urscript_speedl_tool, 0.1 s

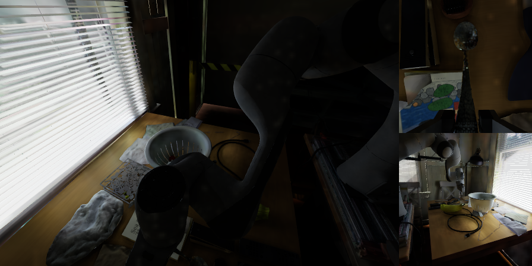R -81 489 142, -10 99 4, -35 0 -94, 22. Camera 607, 1 63 77, 100 -1 0

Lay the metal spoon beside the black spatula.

speedl(in_tool([0.037, 0.148, 0.024, 0.00, 0.73, -0.09]), a=5)
rq_move(255)
